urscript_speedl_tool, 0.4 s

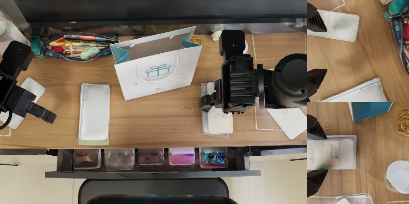R 172 827 170, 0 100 0, 100 0 0, 63. L -304 819 157, 0 100 -1, 91 -1 -41, 76. Camera 855, 0 98 22, 100 0 0

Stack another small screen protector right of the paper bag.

speedl(in_tool([0.000, -0.011, 0.035, 0.00, 0.00, 0.00]), a=5) # right
rq_move(119) # right
speedl(in_tool([-0.043, -0.132, 0.045, 0.00, 0.00, 0.38]), a=5) # left
rq_move(76) # left
